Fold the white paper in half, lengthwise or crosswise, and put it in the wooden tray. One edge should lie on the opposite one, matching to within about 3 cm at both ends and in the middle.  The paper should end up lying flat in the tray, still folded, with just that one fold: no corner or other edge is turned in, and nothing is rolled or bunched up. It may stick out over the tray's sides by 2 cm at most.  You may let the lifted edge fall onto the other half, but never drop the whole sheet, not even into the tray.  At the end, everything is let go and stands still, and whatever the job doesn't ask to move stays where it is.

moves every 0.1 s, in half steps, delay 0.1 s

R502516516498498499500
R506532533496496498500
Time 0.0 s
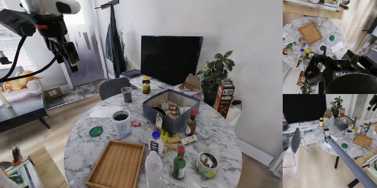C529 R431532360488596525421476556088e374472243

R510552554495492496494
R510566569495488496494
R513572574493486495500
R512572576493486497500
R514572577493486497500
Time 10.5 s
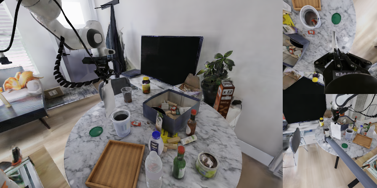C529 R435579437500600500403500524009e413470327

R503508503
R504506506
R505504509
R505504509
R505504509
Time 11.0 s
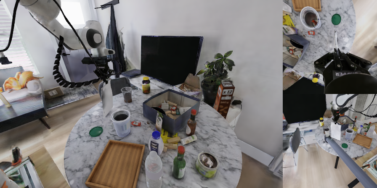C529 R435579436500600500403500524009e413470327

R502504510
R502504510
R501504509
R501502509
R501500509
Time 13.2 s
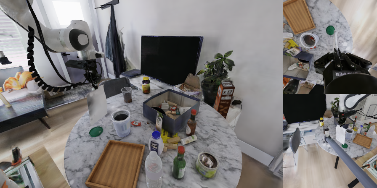C529 R424579416499600499414500551009e406461310

R454486392503536499491
R462488409503528497491
R466486404503530497491
R467486398503534497491
R466488389503538497491
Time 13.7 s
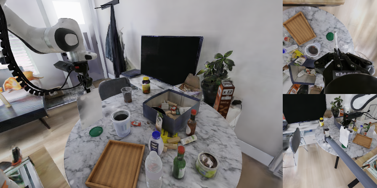C529 R418578403499600499424500565009e401458298

R472488380503540497491
R478488376503542497491
R483488383503540497491
R495488381503542497491
R502490380503544497491
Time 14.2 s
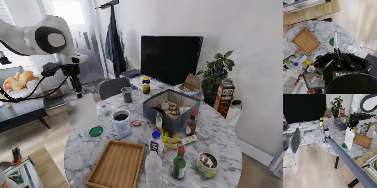C529 R414576386499600499440500580009e395456282

R508490386502542496491
R522492384501542498491
R531492383501542498491
R533494388500540500491
R541494391500540500491
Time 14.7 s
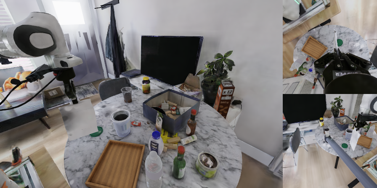C529 R417575371500600500460500592009e389459266

R548496394500542500491
R552496396500542500491
R559498399500542500491
R564500403500540500491
R568500405500538500491
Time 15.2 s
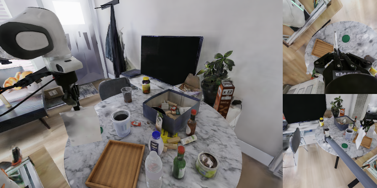C529 R428575356499600500482500598009e381463255

R548502425498528499491
R548502425498528499491
R551502424498530499491
R560504417498534499491
R546504430498528499491
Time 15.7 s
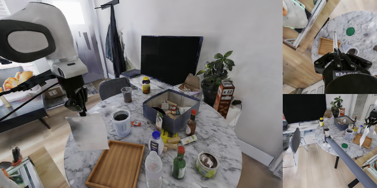C529 R440574345500600501500499600009e375466253

R545504428498528499491
R548506427496528500491
R557506420496532500491
R540506434497526501491
R540514434497522501491
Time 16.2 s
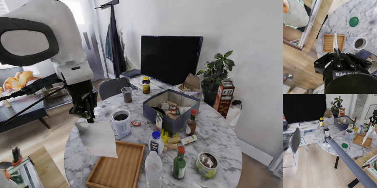C529 R451574335500600501517499599009e370467255

R545522434497518501491
R534522445497514501491
R540534445497508501491
R546544446
R538564451
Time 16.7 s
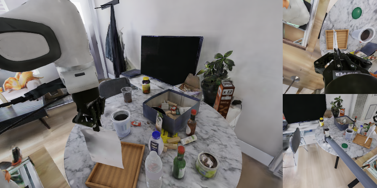C529 R461576325501600501527499596009e370466259

R524578458
R510586480
R504586500
R507574531
R509564556
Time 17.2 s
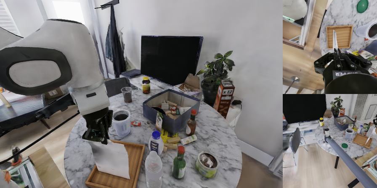C529 R465587322501600501527498596009e378461265

R507550566
R508550579
R510552586498502506491
R508552581498504506491
R507564578496504505491
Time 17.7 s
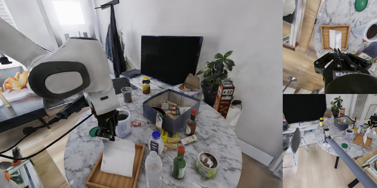C529 R467595334502600501525498597009e393457276

R506572574494504504491
R505576571491504505491
R503582571491504505491
R505588571491504505491
R505588567492504503491
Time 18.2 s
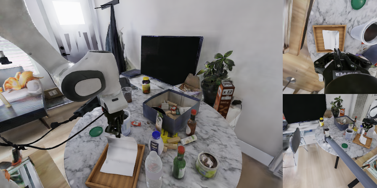C529 R469606346500600499525501597009e408457291

R494576519488504504491
R484564472482504506491
R481544447481504503491
R479526424481504503491
R477514408480504502491
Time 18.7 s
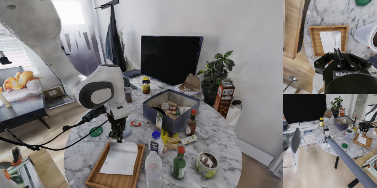C529 R468618348497600492525509596009e419461303

R472508395480504502491
R469518392480504502491
R466526393480502502491
R469526407482502501491
R472538421484502502491
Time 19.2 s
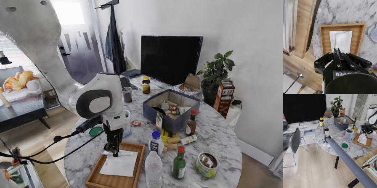C529 R465623333495598481525520595009e421461303

R477546436487504501491
R481550447488504502491
R485548457491504501491
R487542462491502501491
R491536468494502500491
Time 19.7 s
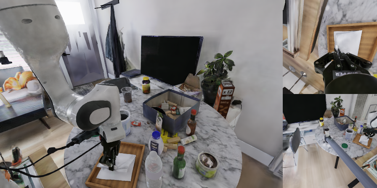C529 R462630323493596474525527593009e426464305

R495530474494502498491
R498524478494502498491
R498522480494502498491
R497520481494502498491
R496520483
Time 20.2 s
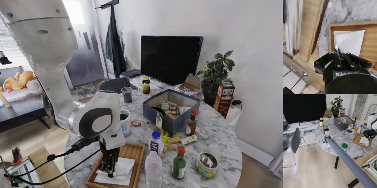C529 R461635320492596472525529592009e431467309

R495518485
R496512488
R496508490
R497504492
R497500492
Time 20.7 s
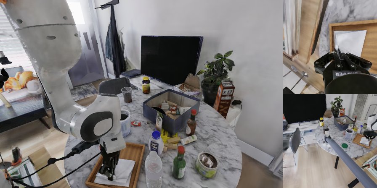C529 R461637319492595471525530592009e433468311

R496500494
R496500494
R496500494
R495500496
R495500496
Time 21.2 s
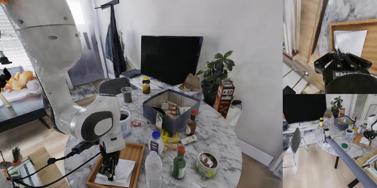C529 R461637318493595470526531592009e432468311

R495500496
R497498497
R496498498
hold
hold
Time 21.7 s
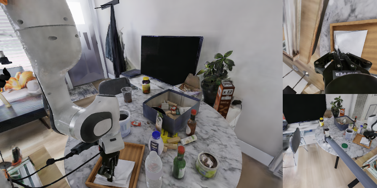C529 R460637318493595470526531592009e432469312

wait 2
R500498500500500500521
R500498500500500500521
R500498500500500500520
R500498500500500500511
hold
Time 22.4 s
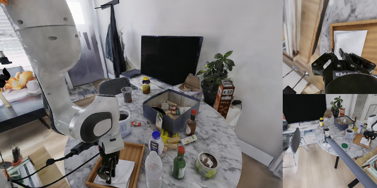C529 R460637318493595470526531592029e432468311

hold
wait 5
R502470510
R503444519
R506404528499500502524
R504374536499500502524
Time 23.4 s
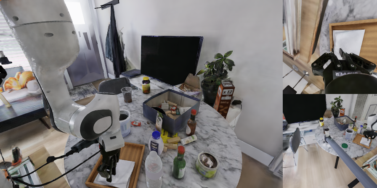C529 R461633320494595470527531591033e428466308

R503368536499498502537
R502374531501498503527
R496414520501498503517
R492452510500498504508
R488482504
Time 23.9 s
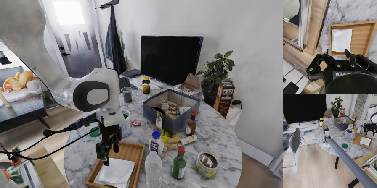C529 R464615325495595470527530592070e415459296

R485498500498498506500
R487502501498498506500
R488502502498498506500
R492500503
R497500503
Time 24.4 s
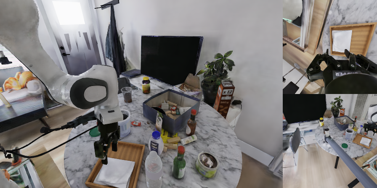C529 R462613325495595470526530592070e412458294

hold
R503500503
R505500504
R506500502
R504500502
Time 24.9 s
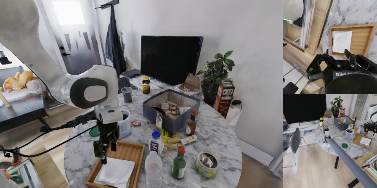C529 R462613325494595470525531592070e412458294

hold
hold
hold
hold
hold
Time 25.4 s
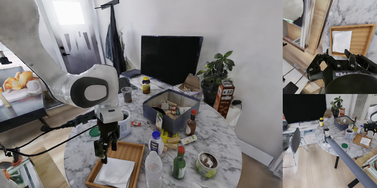C529 R462613325494595470525531592070e412458294

hold
hold
hold
hold
hold
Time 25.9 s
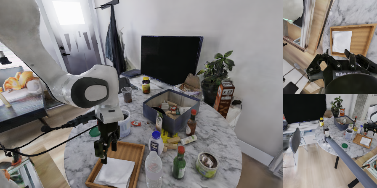C529 R462613325493595470525531592070e413458295

hold
hold
hold
hold
hold
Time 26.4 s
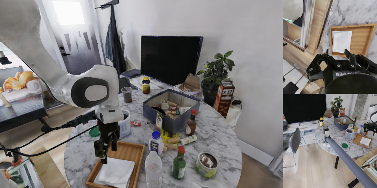C529 R462613325493595469525531592070e413458295

done
